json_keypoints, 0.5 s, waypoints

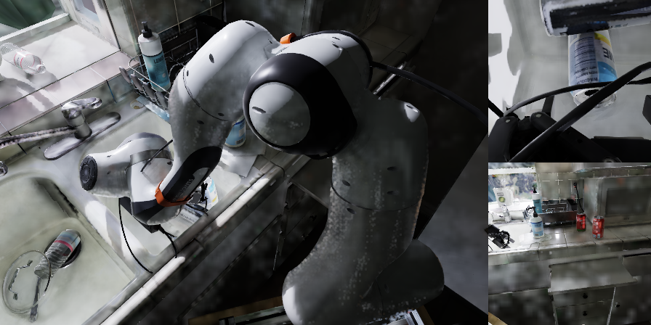R 425 255 -47, 36 -52 -78, 81 58 -1, 87. Camera -131 215 709, 62 -13 -77, -22 -98 -1
{"arm": {"points": [381.7, 316.4, 46.5, 381.9, 223.3, -46.2, 468.9, 285.9, -46.9]}}

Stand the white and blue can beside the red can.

{"arm": {"points": [413.2, 279.4, -12.3, 412.5, 185.2, -104.0, 500.9, 245.9, -104.2]}}
